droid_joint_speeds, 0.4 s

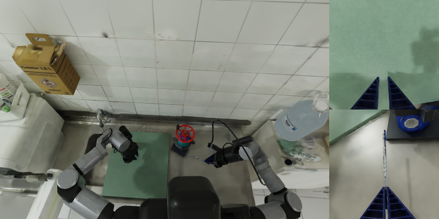R joints -18 -66 8 -111 -103 79 -125, 304 -192 62, 2 69 -73, 88 -36 -32, 6. L joints -67 80 -61 -106 101 77 -20, 339 235 56, -6 -15 -99, 92 -38 0, 16. Camera 58 50 1170, 48 0 -88, -2 -100 -1

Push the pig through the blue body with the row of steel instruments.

[-0.09, 0.18, 0.15, -0.41, 0.45, -0.07, 0.09, 1.00, 0.00, 0.00, 0.00, 0.00, 0.00, 0.00, 0.00, 0.83]
